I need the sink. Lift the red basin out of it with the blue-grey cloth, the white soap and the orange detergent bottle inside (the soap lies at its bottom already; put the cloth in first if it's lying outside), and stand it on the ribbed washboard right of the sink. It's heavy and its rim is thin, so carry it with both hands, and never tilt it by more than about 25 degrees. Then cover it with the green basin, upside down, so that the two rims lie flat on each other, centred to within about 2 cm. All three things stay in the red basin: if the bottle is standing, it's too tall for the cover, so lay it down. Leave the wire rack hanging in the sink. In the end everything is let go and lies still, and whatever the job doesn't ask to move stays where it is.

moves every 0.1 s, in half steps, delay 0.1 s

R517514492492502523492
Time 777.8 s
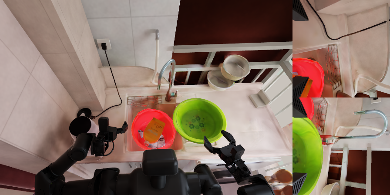C556 R591728344469527591595503532108e609764233 L450733364511559580599499487108e378731273

R537526486484504546492
R549532483481506556486
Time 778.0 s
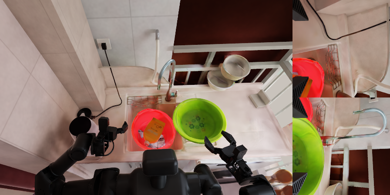C556 R595730343465527590593521529102e607763229 L450733364511559580599499487108e378731273

R547534484481504558489
R546536482479504558485
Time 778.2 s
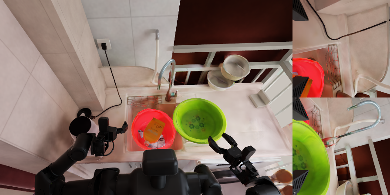C556 R600733341461525589587542526094e605760225 L450733364511559580599499487108e378731273

R546536482479504556489e490452453
R547538484479506556485
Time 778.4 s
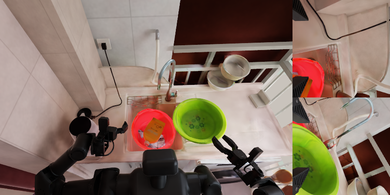C556 R604736339457522588577560522086e604756221 L450733364511559580599499487108e378731273

R545540484479506556489
R541546486479506556485
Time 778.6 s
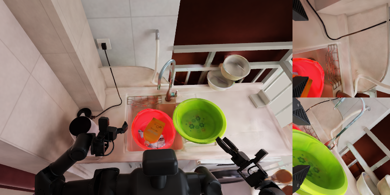C556 R608740338455519587563576516079e604751218 L450733364511559580599499487108e378731273

R539548488479504556489
R529554493479504556483
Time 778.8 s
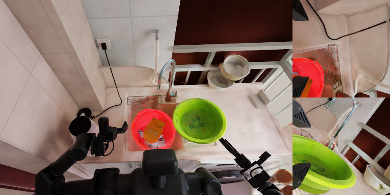C556 R612744337452515587546588510071e605747216 L450733364511559580599499487108e378731273

R524558498479504554488
R516566502479504554482
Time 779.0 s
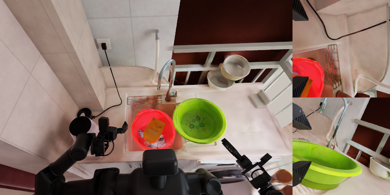C556 R614748337451512586533594505063e607744215 L450733364511559580599499487108e378731273

R515570505479504556487
R506546501485502534491
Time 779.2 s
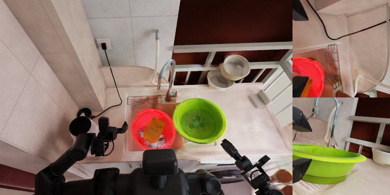C556 R615754337450508587513599498054e609742216 L450733364511559580599499487108e378731273

R502520500493500509500
hold
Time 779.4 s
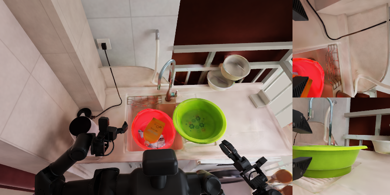C556 R616757337450509586509599495051e610741216 L450733364511559580599499487108e378731273

hold
hold
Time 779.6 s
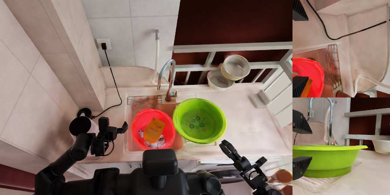C556 R616757338451509586509599495051e610741216 L450733364511559580599499487108e378731273

hold
R490504519500500500494
R479506536502500498494
R472504539502498498485
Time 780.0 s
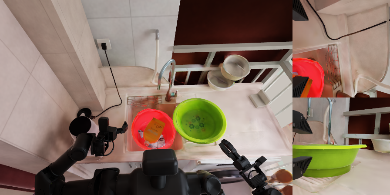C556 R614758341451509587510599495048e610742217 L450733364511559580599499487108e378731273

R477504536502498500487
R484502526502498500470
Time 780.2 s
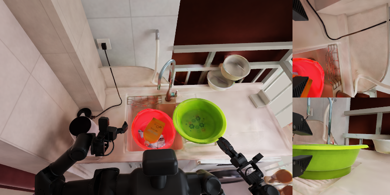C556 R612758344451509586510599496039e611743218 L450733364511559580599499487108e378731273

R487500515500500500476
R493498507500500500475
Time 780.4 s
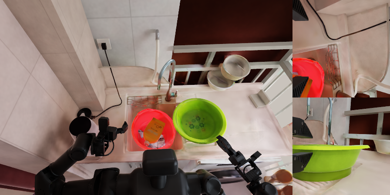C556 R611758346451509586510599496021e612744219 L450733364511559580599499487108e378731273

R494496503500500500485
R498494502500500500487
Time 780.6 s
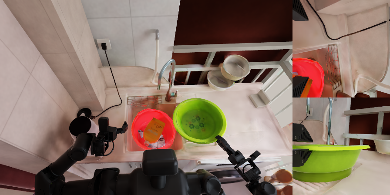C556 R611758346451509586510599495006e612744219 L450733364511559580599499487108e378731273

R498490500500500500494
R500474500
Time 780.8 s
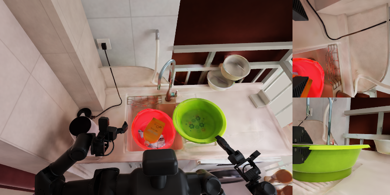C556 R611758346451509586510599495005e612743218 L450733364511559580599499487108e378731273

R500456500
R498466500
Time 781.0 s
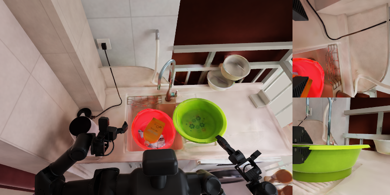C556 R611754346451509587510599495005e612741218 L450733364511559580599499487108e378731273

R498486500
R500494502
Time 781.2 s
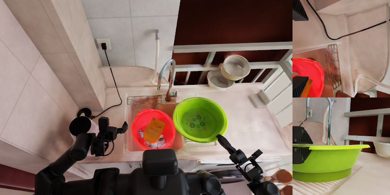C556 R611753346451510586510599495005e613740218 L450733364511559580599499487108e378731273

R500494502
R500494502
R500494500
R500494500
R500494500
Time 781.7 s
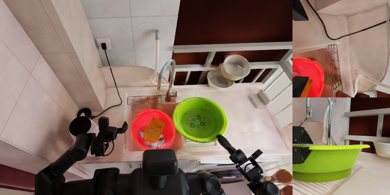C556 R611753346451510586510599495005e613740218 L450733364511559580599499487108e378731273

R500496500
hold
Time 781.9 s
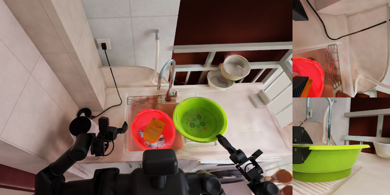C556 R611753346451509586510599495005e613740218 L450733364511559580599499487108e378731273

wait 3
R543504492505510506496
R587508486507522511496
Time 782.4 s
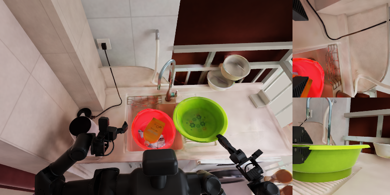C556 R616752345454505589507600498005e611742217 L450733364511559580599499487108e378731273

R613518483505530512496
R607516482505528512496
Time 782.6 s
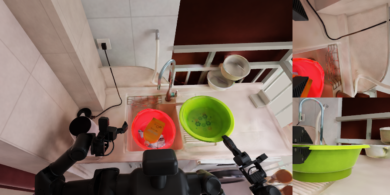C556 R625753344461502592504600499005e610743217 L450733364511559580599499487108e378731273

R607512484503528508496
R607510488500530504496
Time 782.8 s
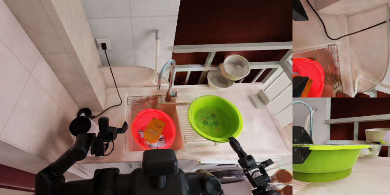C556 R638755342473500596500600500005e609744217 L450733364511559580599499487108e378731273

R610504490500530502496
R610502490500530500496
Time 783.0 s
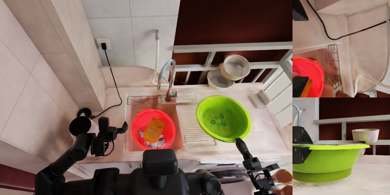C556 R650755341484500599500600500005e609745217 L450733364511559580599499487108e378731273

R610504492500530500496
R608504494500530500496
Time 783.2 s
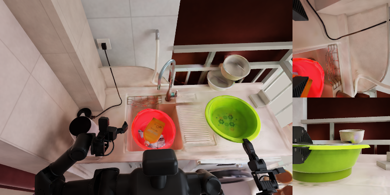C556 R661755340495500600500600500005e609746217 L450733364511559580599499487108e378731273

R602508498498528500496
R595510501500526500496
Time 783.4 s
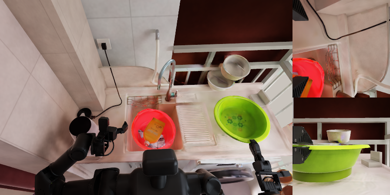C556 R669756340503500600500600500005e609747218 L450733364511559580599499487108e378731273

R568518502500518500496
R546528502500512500496e509508511
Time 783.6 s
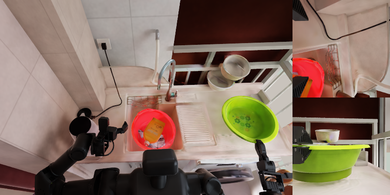C556 R677757340511500599500600500005e610748219 L450733364511559580599499487108e378731273

R524524504500506500496
R510520503
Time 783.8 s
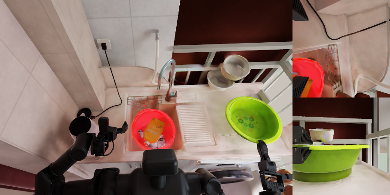C556 R680759340514499599499600501005e610748220 L450733364511559580599499487108e378731273

R502512504498500498536
R500508502498500498536
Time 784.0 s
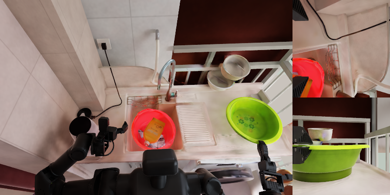C556 R681760340514499599500600501010e611749221 L450733364511559580599499487108e378731273

R500508502498500500530
R500508502498500500513
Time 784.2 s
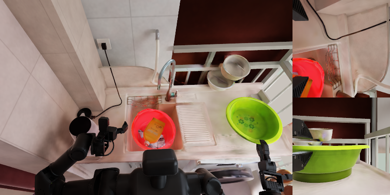C556 R681760340514499599500600501037e611749221 L450733364511559580599499487108e378731273

R500510500
R498510500
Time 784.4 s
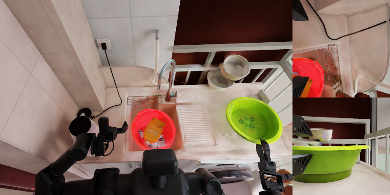C556 R681760340514499599500600501040e611749221 L450733364511559580599499487108e378731273

R500508500
R500506500
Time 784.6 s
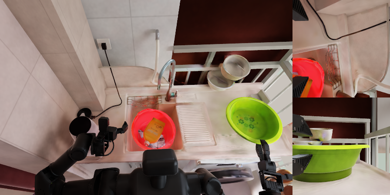C556 R681761340514499599500600501040e611749221 L450733364511559580599499487108e378731273

R500504500
hold
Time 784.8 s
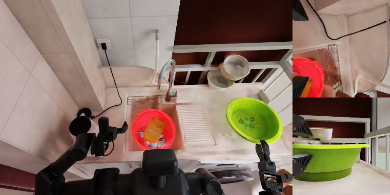C556 R681761340514499599500600501040e611749221 L450733364511559580599499487108e378731273

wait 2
R490494477500496500500
R482486456500494500500
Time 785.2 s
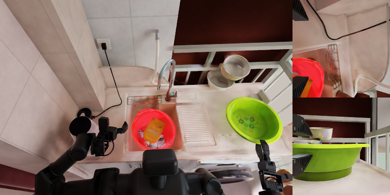C556 R678760338511500599500600500040e610748219 L450733364511559580599499487108e378731273

R472464456500490500500
R457448474502482500500
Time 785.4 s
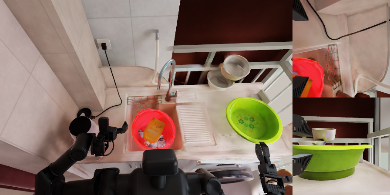C556 R676758334509500600499600501040e610745218 L450733364511559580599499487108e378731273

R438440502507474493506
R426438523511470487506
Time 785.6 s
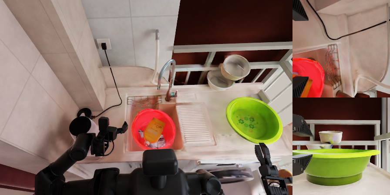C556 R670752334499497600501600503041e611743217 L450733364511559580599499487108e378731273

R414444546516468478500
R409450559522468474500
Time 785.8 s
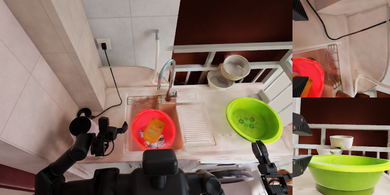C556 R661747338487493599508599508044e613744220 L450733364511559580599499487108e378731273

R404454565525466471500
R404456567527468467500
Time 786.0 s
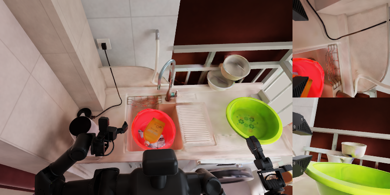C556 R651744345474488596516597517045e615748224 L450733364511559580599499487108e378731273

R402456570527468467500
R400458570527466469500 Le497490492
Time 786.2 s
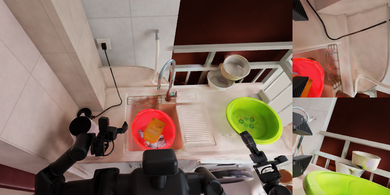C556 R642740352462483591526593528045e618753231 L450733364511559580599499487108e377731273

R404468565520460474500 Le497490492
R405476561510456479500
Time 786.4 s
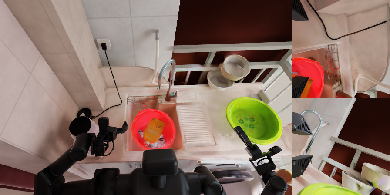C556 R629737360444482581530586540045e625754241 L450733364511559580599499487108e377730273

R411492555498452482500
R414502550491446485500
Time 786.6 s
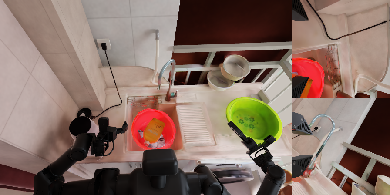C556 R622736364433485573529585544045e630750248 L450733364511559580599499487108e377730273

R420510548483444488500 L508508501500506504500
R420514546477442490500 L515516505503512508500
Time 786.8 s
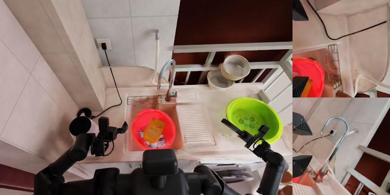C556 R612737370416493554521587544045e639739263 L451734365512559580599501484108e377730273

R420520544473444489500 L529534505503522514494
R422524544472446485500 L541548508502528520494
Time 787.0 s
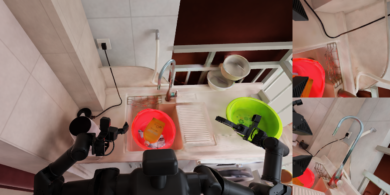C556 R603739374407501536516590540045e643727278 L455737366516558580597508476106e377728273

R423530539470456479500 L551562509502536526490
R427540537467466469500 L557572509503544528492
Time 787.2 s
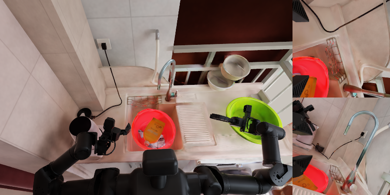C556 R596742378403512521519593533045e642715291 L460743368521557579591518463100e377725275

R431542531466480463500 L555576505499544532489
R432544529466490455500 L551572503497542534492
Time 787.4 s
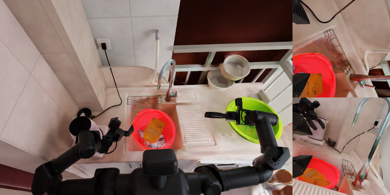C556 R588747381405529513532592522045e639706301 L466750369526560576581529449094e377717278

R438542524465496451500 L544566498493538537485
R436540524467498449500 L537564490492536541488
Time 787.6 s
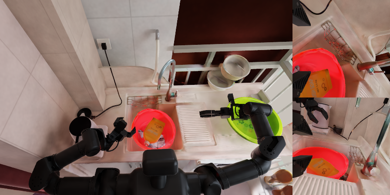C556 R584750383410543509544589514045e635701308 L469755369528564572572536441089e379708282

R438540522467500449500 L527554487492536543482
R440544522465500447500 L520550482490536541487
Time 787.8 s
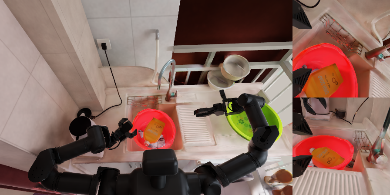C556 R575755386423563501563577501045e625692319 L473762367526571565553546429077e384694289

R444546523469500447500e368416593 L514544479492540539488
R446548523475498446500e342430591 L509542473491546535493
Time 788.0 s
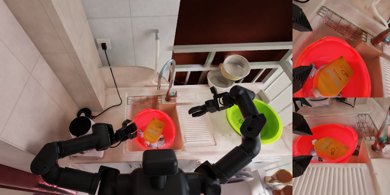C556 R568760389435576493576565494045e610684328 L474766365525577559534550420070e387689292

R458552522489490451500 L507540467491548529493
R458552524500480458500 L507542463491550527495
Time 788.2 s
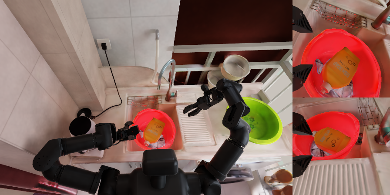C556 R564765392450586489586550496045e598681335 L474770362527581552513551415066e388688294

R454552524515470470500 L506544461490552525493
R450550529530462477500 L506544459490552525495
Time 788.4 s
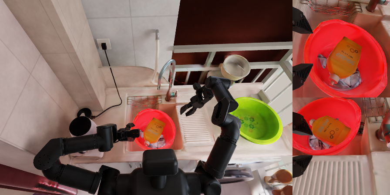C556 R561770395459591489591542506045e594680336 L474772360528584547497550413063e388688294

R448544521535456485500e498470482 L504546457490550525493
R444538521537452488500e506476483 L504546457490550525495
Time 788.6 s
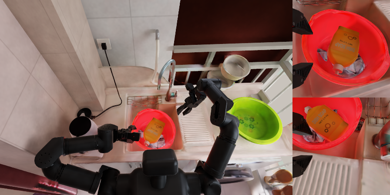C556 R557775398467594496591533525045e593677335 L475776356528587540476547415060e388687295

R446542519537452488500 L502546460490550525493
R446544519537454488500 L501546464490548525495
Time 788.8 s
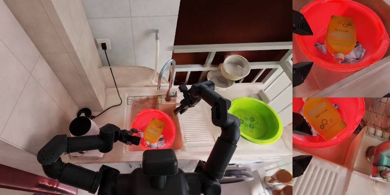C556 R553780401472596505586523545045e594676334 L476781352527591532456541420056e391685298

R451550515531462489500 L504550474492538521494
R455554514523468492500 L506554481494530517500
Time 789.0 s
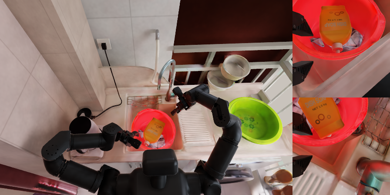C556 R548784404476596514580512559045e594677334 L476785350524593527441536427053e394682302

R465564509514478495500 L511560491495520509500
R469572507508488497500 L514564501496510504500
